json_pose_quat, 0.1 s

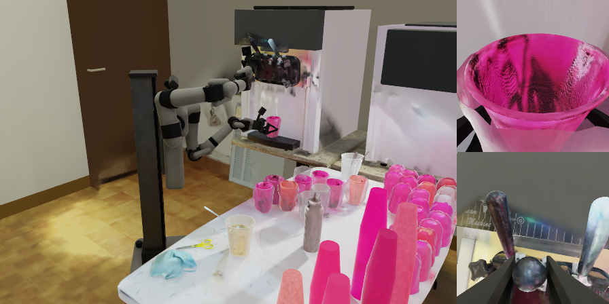R 476 154 584, 41 76 50, 82 -55 15, 29. L 610 277 151, 98 10 -18, 10 -100 0, 81. Base. Camera 69 -1942 824, 12 93 -34, 99 -12 0
{"right": {"position": [0.476, 0.154, 0.584], "rotation": [0.377, -0.406, -0.291, -0.780], "gripper": 0.029}, "left": {"position": [0.610, 0.277, 0.151], "rotation": [0.031, -0.767, -0.038, -0.639], "gripper": 0.081}, "base": [0.000, 0.000, 0.000]}

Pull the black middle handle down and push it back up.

{"right": {"position": [0.479, 0.156, 0.595], "rotation": [0.373, -0.442, -0.303, -0.757], "gripper": 0.022}, "left": {"gripper": 0.082}}
